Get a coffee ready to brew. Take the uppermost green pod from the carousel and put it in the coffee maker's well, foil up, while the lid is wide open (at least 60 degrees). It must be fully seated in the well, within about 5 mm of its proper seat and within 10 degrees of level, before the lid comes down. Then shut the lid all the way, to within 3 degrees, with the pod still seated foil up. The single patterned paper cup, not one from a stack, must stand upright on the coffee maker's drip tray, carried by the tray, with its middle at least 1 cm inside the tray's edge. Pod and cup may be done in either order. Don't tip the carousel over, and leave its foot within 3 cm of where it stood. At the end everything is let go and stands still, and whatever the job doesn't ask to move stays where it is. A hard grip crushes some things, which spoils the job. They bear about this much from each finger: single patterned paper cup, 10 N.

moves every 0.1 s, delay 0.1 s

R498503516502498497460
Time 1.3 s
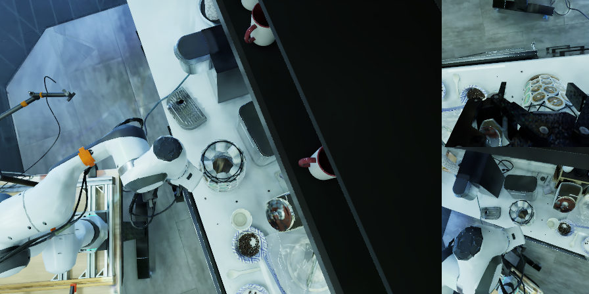C577 R463779283494599486478513597088e358715243

R496505532503497495460
R493510556506495491460
R489513574508494488460
R486515583509493486460
R484515584509493486460
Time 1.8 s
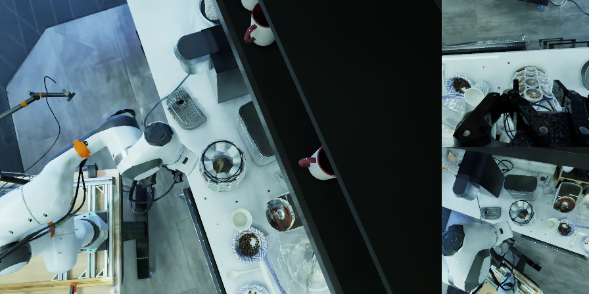C577 R462782304505600492471509595046e357715244

R484514582510493485460
R485514581510493485464
R486514580510493486473
R488515580510493486483
R490515581509493486493
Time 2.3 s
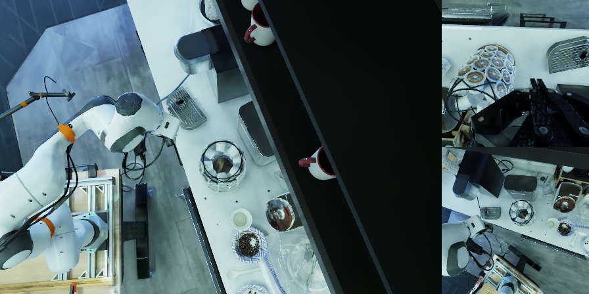C577 R456786336523597506462503592000e356715247

R493516582509493485500
R493517584509492486500
R493517585510492486500
R493516586510492486500
R493515589510492487500
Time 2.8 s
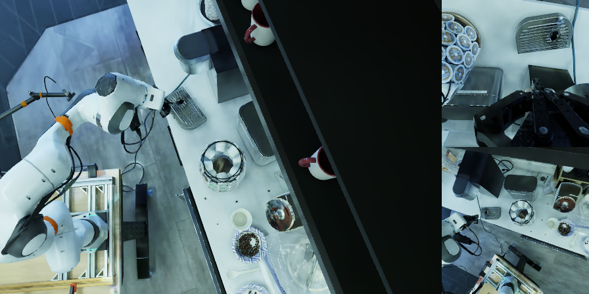C577 R452792364538591518453502588000e362716252

R494513591510492487500
R494513593511492488500
R496512588511492490500
R497512582510493491500
R500509566508495494500
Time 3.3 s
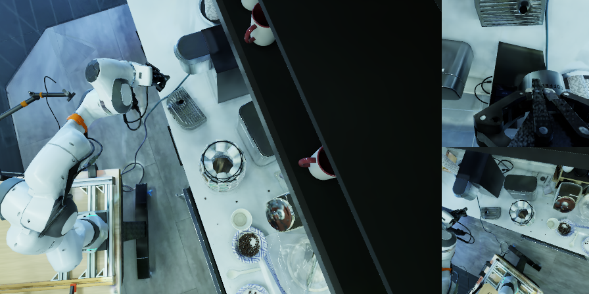C577 R446797396551579534443502582000e378722263

R502505552506496495500
R504501534504498497500
R506497520503499498500
R506496510
R505495506
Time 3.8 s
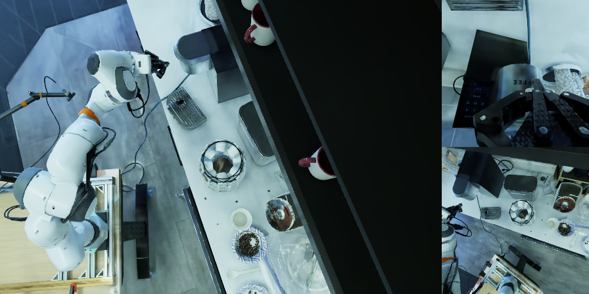C577 R446800408552576539440500580000e385727270

R504496504
R503497504
R502498503
R501499502
hold
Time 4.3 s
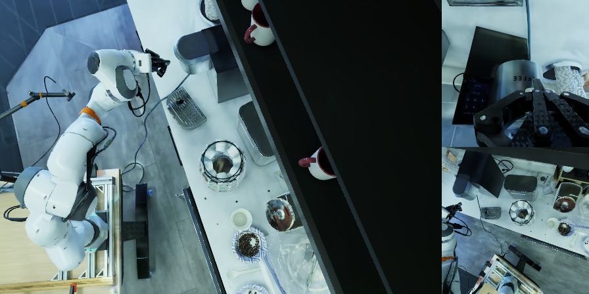C577 R446799409553575539441500580000e385727270

hold
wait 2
R505501502500501500500
R509501504
R513501505500503500500
R515502506500503500500
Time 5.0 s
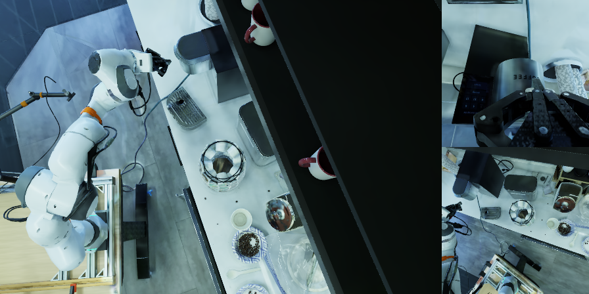C577 R448799410554574540441499581000e386728271

R516502506499504500500
R516502505499504500500
R514501504498504500500
R512501502498503500500
R509500501498502500500
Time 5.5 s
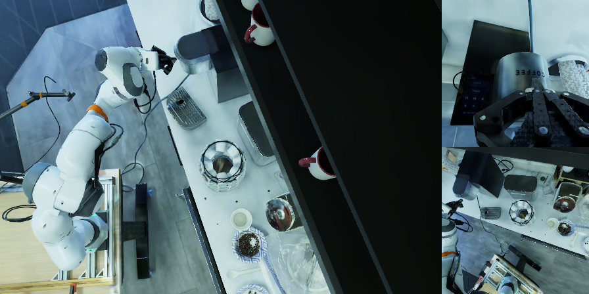C577 R453799412554574540443498582000e389731274

R508500500
R507500499497502499500
R508500499497501499500
R510499499497501499500
R512498499
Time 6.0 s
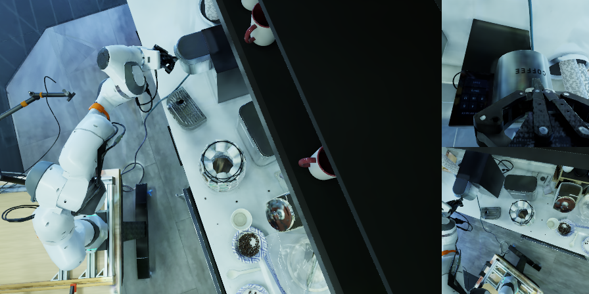C577 R454799413554574539444498583000e390732275

R512496499
R513494499
R513492499
R512490499
R512488499
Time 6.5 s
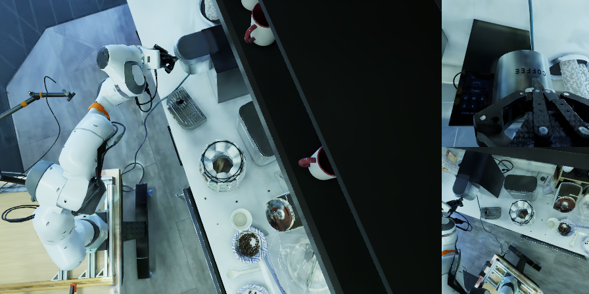C577 R454799413555574539444498583000e390732275

R512486499
R512484499
R512482499
R512480498
R512479497
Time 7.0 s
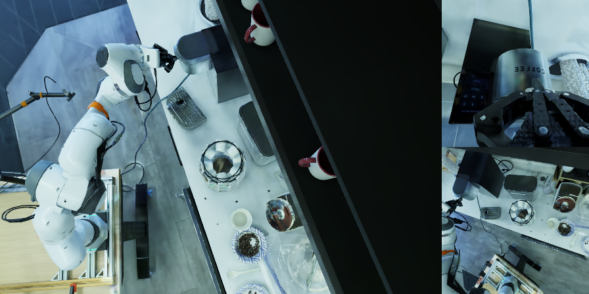C577 R454797414555574539444498583000e390732275

R510480496
R510477496
R512471497498499499500
R515466497499498499500
R519454498499497498500
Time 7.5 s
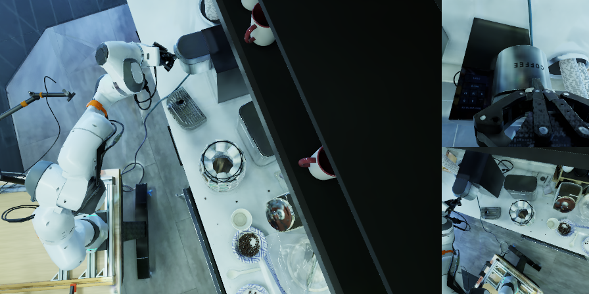C577 R454796414554575538444498583000e390732275

R523444498499497498500
R529438498500498497500
R532438498500498496500
R532447499501498495500
R530458500501497495500
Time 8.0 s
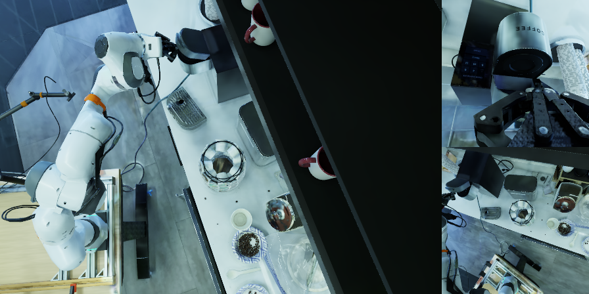C577 R460779416555572542441498581000e390732275

R525471501500497497500
R523478501500498497500
R518486500
R513491499
R510494498
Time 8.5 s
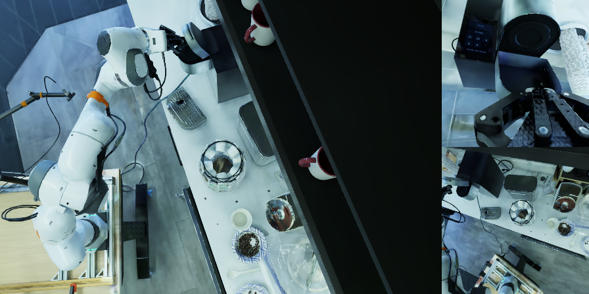C577 R467770418558568545440498580000e391733276

R508495497
R508496497
R507496497
R507497497
R505498496
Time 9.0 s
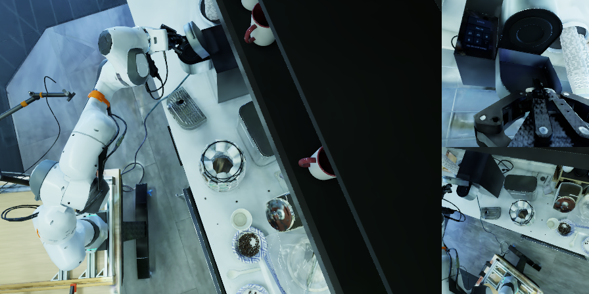C577 R468769418558568545439499579000e392733276

R503499496
R502500497
R501500497
R501500498
hold
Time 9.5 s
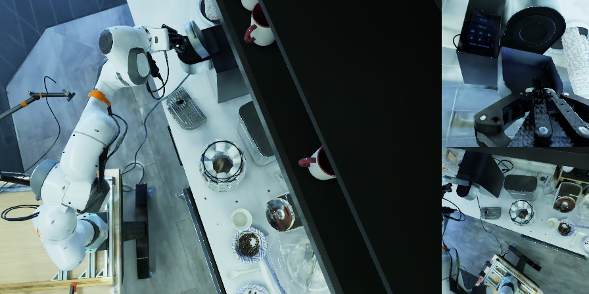C577 R469768418558568545439500579000e392734276

hold
hold
R487500490500501501540
R474499480500502502540
R479495453498510508540
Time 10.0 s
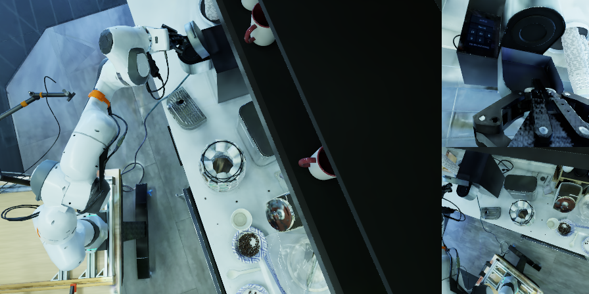C577 R468768417558569545439500579007e392733275

R486493428497517513540
R494491409496523516540
R499492401495525517540
R500495400496525518540
R501499402496525518539
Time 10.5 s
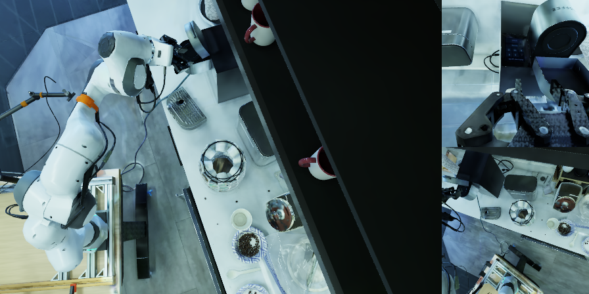C577 R472763393552579531458493591053e385725265

R502501404497524518530
R504502405497524518521
R504503406498524518512
R505504407499524519500
R505506408501524519500
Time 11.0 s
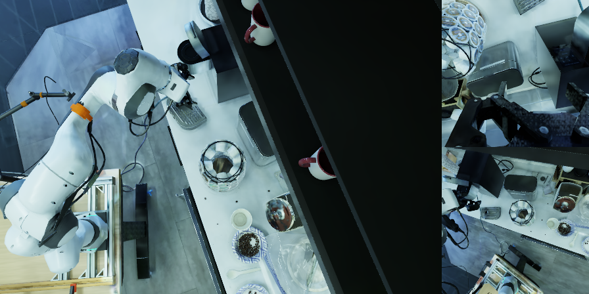C577 R479760354536592512494489599088e378720255

R505507410502525519500
R506509412503525520500
R506511413503526520500
R508514416505527521500
R510515419507528522500
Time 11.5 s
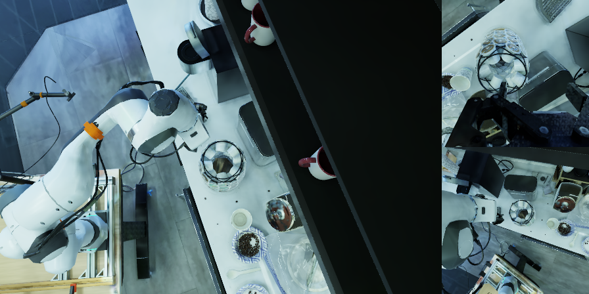C577 R486762322517598507524489596088e377718250

R512521422509530523500
R514525426511532523500
R517534433513534524500
R519541438515535525500
R520551448517535525500
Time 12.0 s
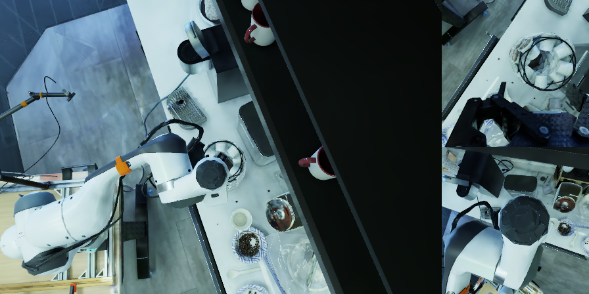C577 R493769289494598517559490580088e384720243

R521558456519535524500
R521568469520535523500
R519576480522535522500
R516577494520533518500
R514576503519531515500
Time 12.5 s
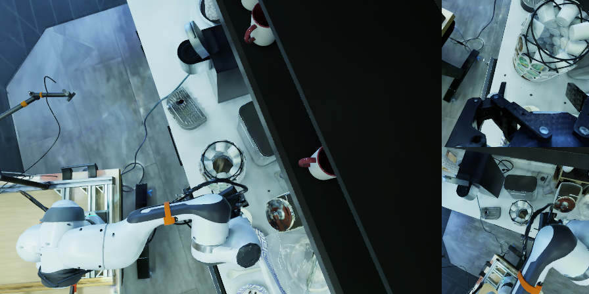C577 R502791271480586548587493548088e396725236

R509561509514525512500
R504547511510520509500
R500527510505514506500
R497513508501510504500
R496505506499508503500
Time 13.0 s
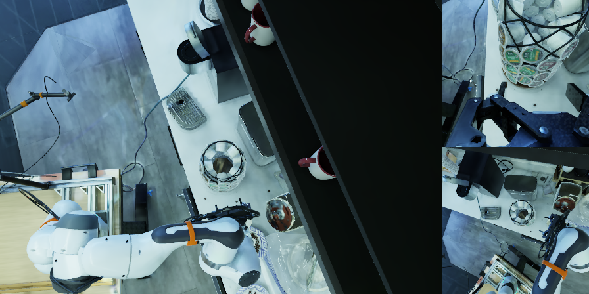C577 R507810271483573566596497528088e402729232

R496503505499507503500
R495503505499506503500
R495503505498506503500
R494504504498505502500
R494503504499503502500
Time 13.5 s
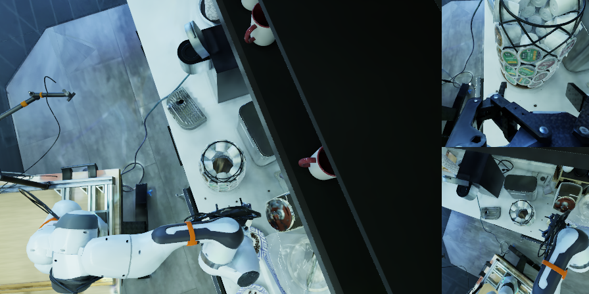C577 R507811272485573566597499523088e402729232

R494502503
R497501501
hold
hold
hold
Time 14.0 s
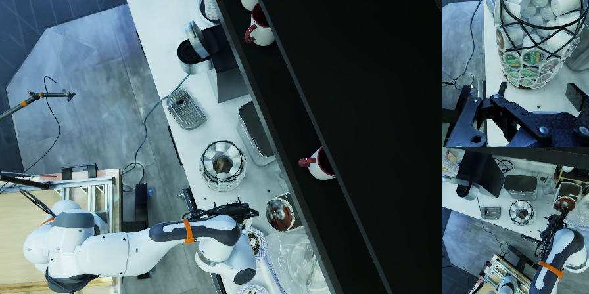C577 R505811272485573566598500522088e400728233

hold
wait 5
R499507512
R497513524
R495519533
R493522537501499500500
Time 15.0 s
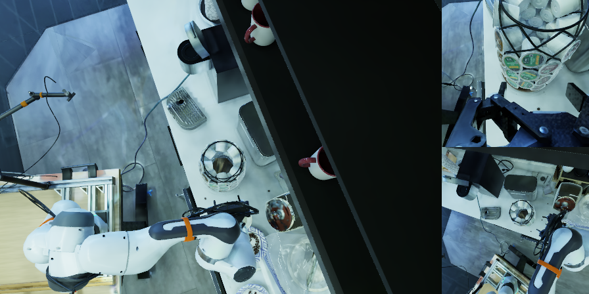C577 R505812276485573567598500522088e400728233

R493518532
R494513524
R495508518
R496505515
R497503510
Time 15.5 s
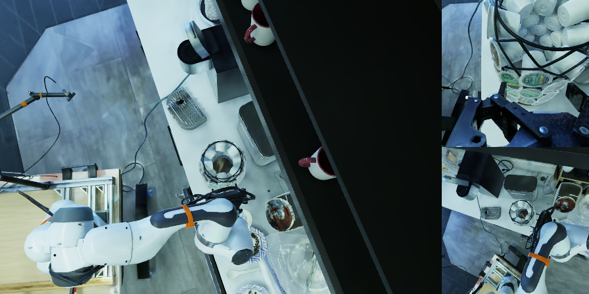C577 R503817287484573567597500523088e401728236

R497502507
R498501503
R498501502
R498501501
R498501502
R498500501
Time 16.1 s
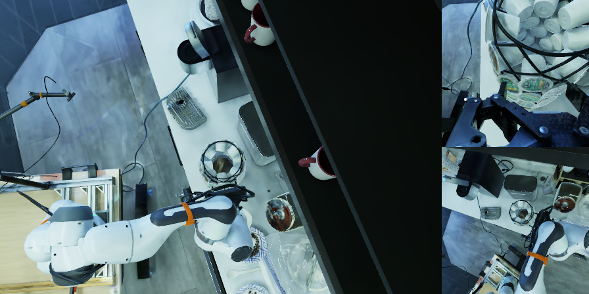C577 R503818288484573567597499523088e401728237

R498499501
R498499499
R498498498
R498498498
R499499499
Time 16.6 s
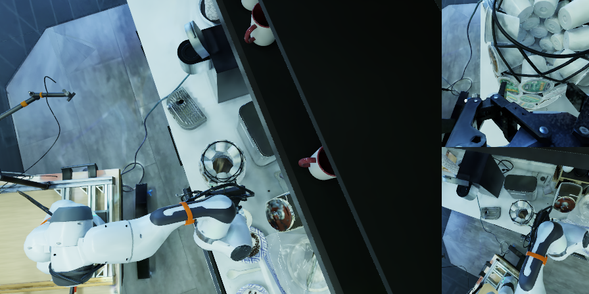C577 R503818288485573567597500522088e400728237

hold
hold
hold
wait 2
R501500500500500500460
R501500500500500500460
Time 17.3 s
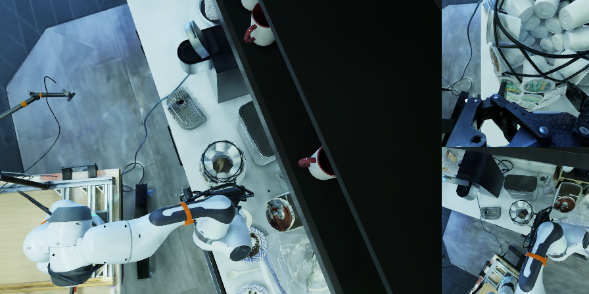C577 R502818289485573567597500523087e400727236

R501500500500500500462
R501500500500500500472
R501500500500500500482
R500500500500500500492
hold
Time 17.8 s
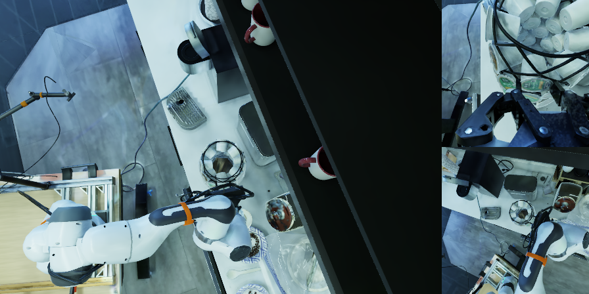C577 R503818288485573567597500522048e400727236

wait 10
R501500495
R502499489
R503498484
R504498479
R506497474
R507496471
R507497474
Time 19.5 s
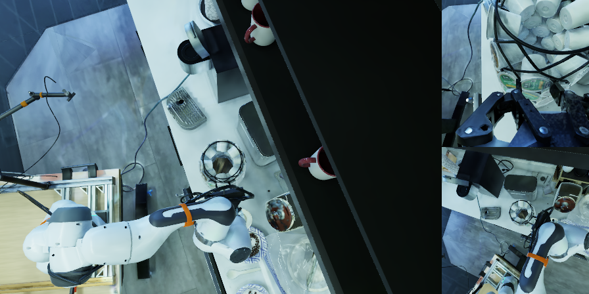C577 R503818286485572567598500521048e400727236

R504497482
R501498491500497500500
R500498496500496500500
R500498497500496500500
R500498497500496500500
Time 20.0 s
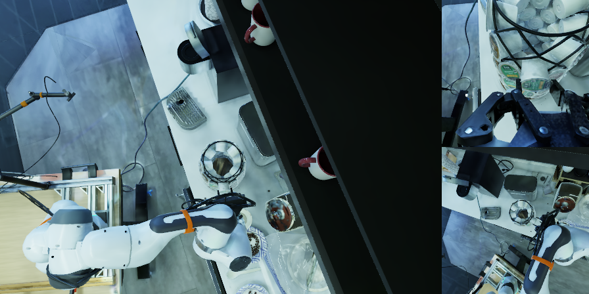C577 R504817282487572568598500520048e400727235

R501499496499497500500
R502501496
R502502497
R502503498
R501502499
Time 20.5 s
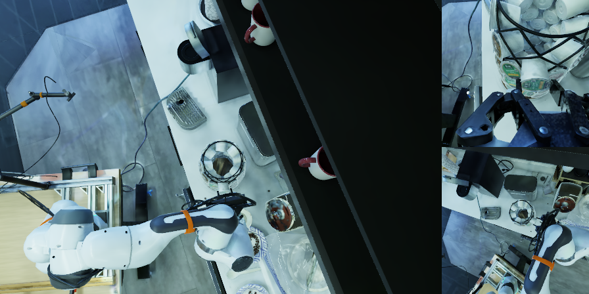C577 R504817281485573567597500523048e401728235

hold
hold
hold
hold
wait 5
R501498489500500500484
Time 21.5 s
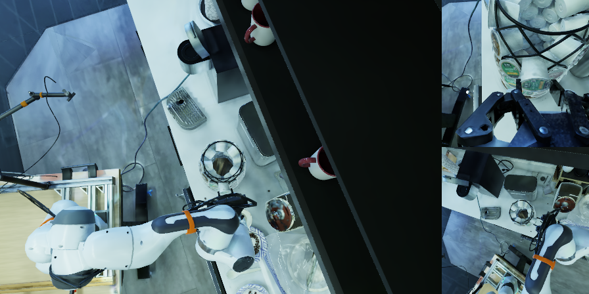C577 R505817281485573567597500523048e401728234

R504497478500500500484
R506489464500500500484
R509482454
R497463458498496499490
R484447466496493497490
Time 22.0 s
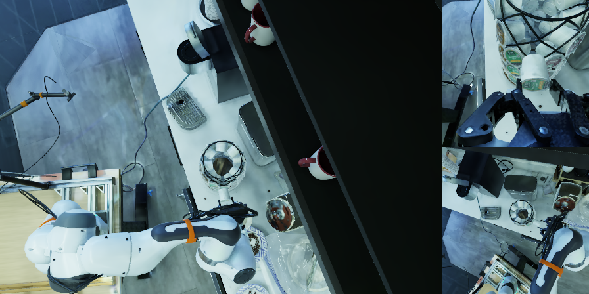C577 R505812268484573566597500523047e399727233

R469434483492488495490
R457424497489486494490
R449424515487483492490
R445427527486482491490
R444438542486480490490
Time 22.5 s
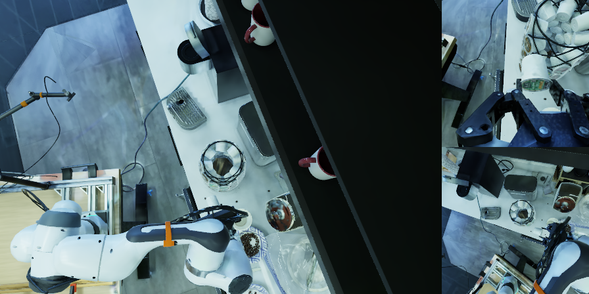C577 R491786266478582553591498541047e388722235

R445447551485479489490
R448459561486479488490
R450467566486478487490
R454476571487478486490
R457481574487478485490
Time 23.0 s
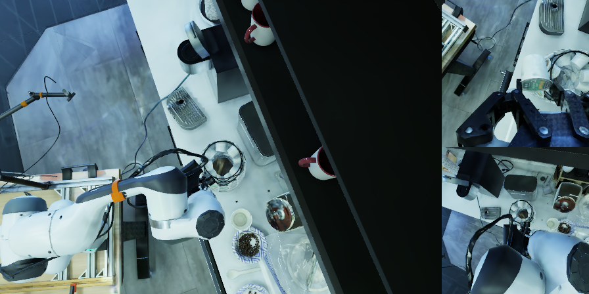C577 R474767286479592534577494564047e373717242

R462487578488478484490
R469491581489478482490
R476495585491477481490
R481497587492477480490
R486499590493476479490
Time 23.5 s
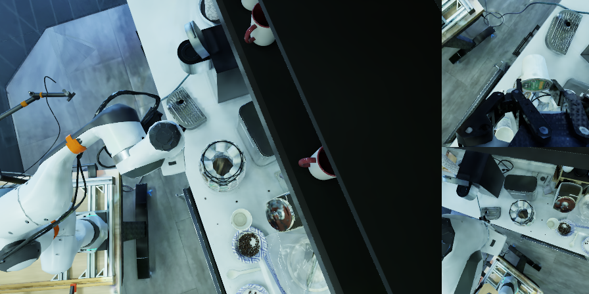C577 R458761315490599513551494586047e364716247

R490501592494475479490
R494504596496474479490
R498507600498473480490
R502511602500472480490
R504513604501472480490
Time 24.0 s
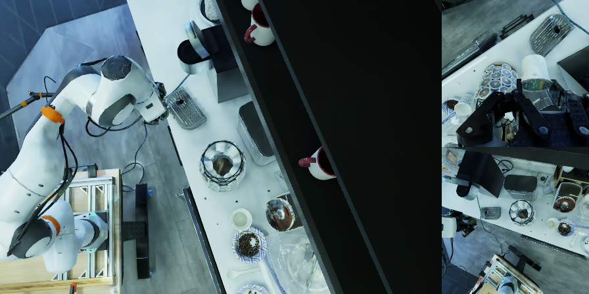C577 R450762350519598503514494599047e367717254

R506516605502471480490
R507518606503470480490
R509521607504469479490
R511524607505468479490
R514526606505466479490
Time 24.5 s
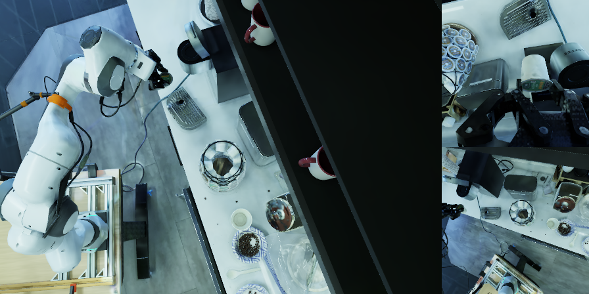C577 R452767380542590512480497598047e377721262

R516528604506465479490
R525528590505470483490
R533528576504476487490
R534521556503484493490
R531514543503489496490
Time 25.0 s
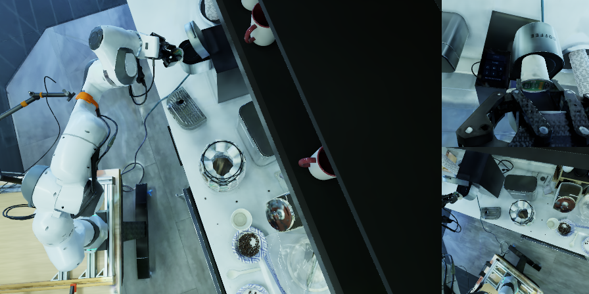C577 R460778409555577531448503585047e389731273

R519506531503493499490
R508499524503495499490
R499496519503496499490
R495496516503496499490
R495497514502496499490
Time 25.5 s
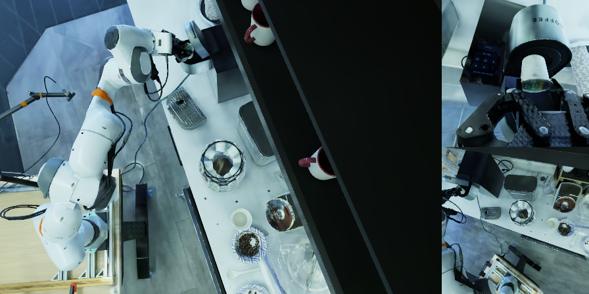C577 R467781415555576534444503583047e395737279

R496498512502496499490
R497500510502497500490
R499501507
R500501504
hold
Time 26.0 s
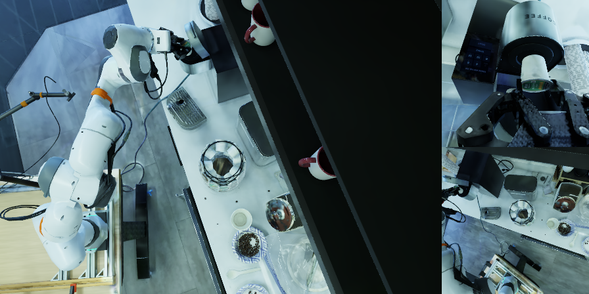C577 R466781418555575537442502581047e395738280

hold
hold
hold
hold
hold
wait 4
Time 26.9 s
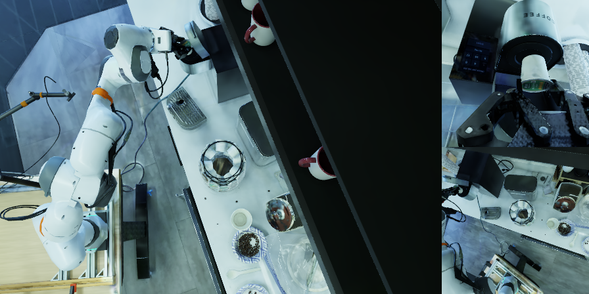C577 R466781419554575538442501581047e396738280

R505506500
R510512501501500501490
R511519502
R510524504
R507526503
R504525503
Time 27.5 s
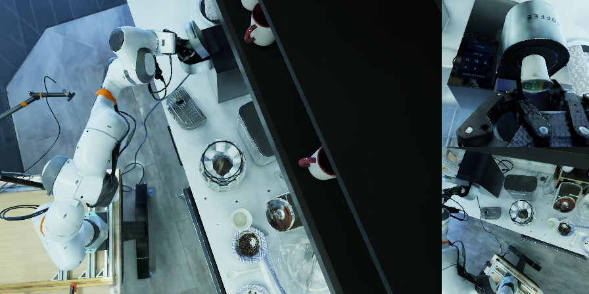C577 R469787419553576538442500581047e397740281

R502522501
R501520500
R500513499
R500508499
R500504499
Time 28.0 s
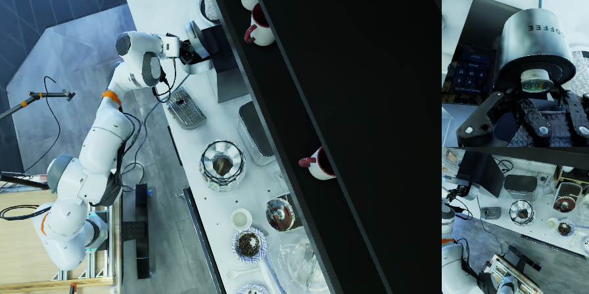C577 R470793420551577538440500580047e399742281

hold
hold
hold
hold
hold
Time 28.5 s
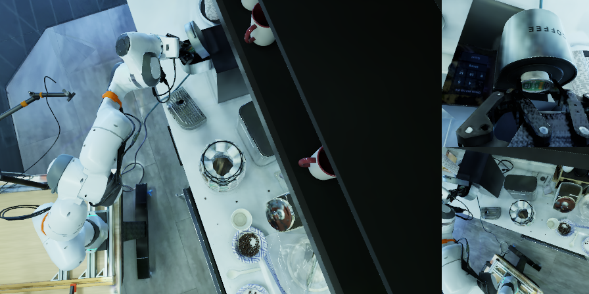C577 R470794420553576538441500581047e399742281

hold
R499498499
R499498499
R499498499
R499498499
R499498499500500500515
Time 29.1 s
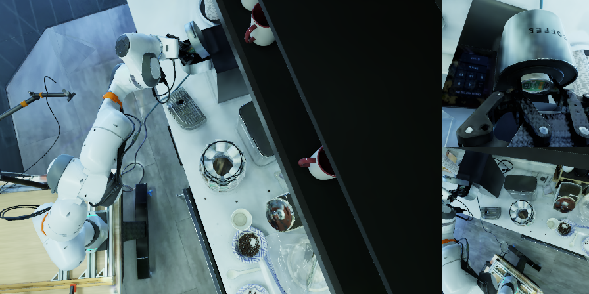C577 R470794420553575538442500581047e399742281

R499498499500500500515
R500499499500500500515
R500500498500500500507
R501501498
R501502498
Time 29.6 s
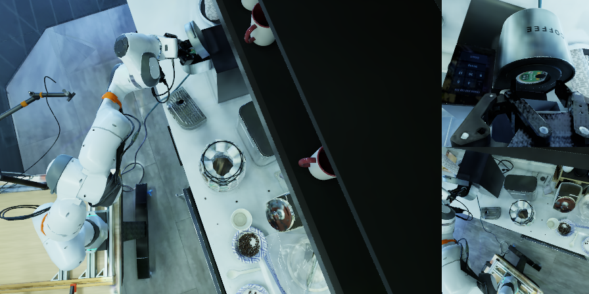C577 R469793420553575539441500581062e398741281

R502501498
R502501498
hold
hold
hold
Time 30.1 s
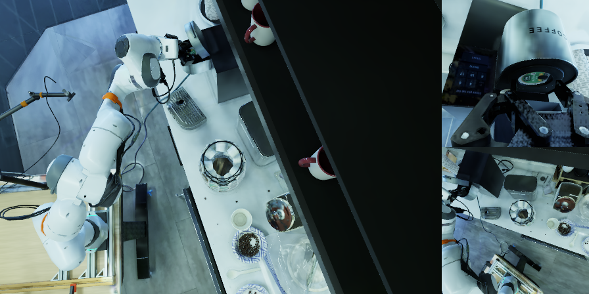C577 R470794419553575539442500581061e398741281

R493489496
R487479492
R480468487
R475463483
R477467483
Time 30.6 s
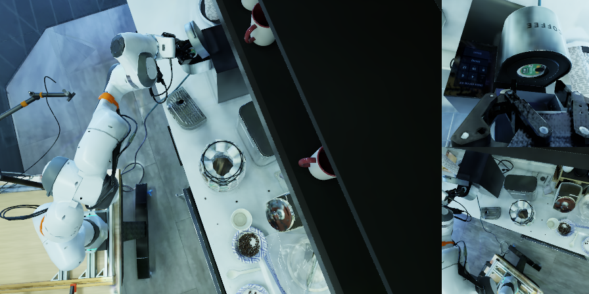C577 R467786418554574540441499581061e396738278

R480475483497501501500
R487488486496501502500
R492498490496500502500
R495503494497500502500
R497505496497500502500
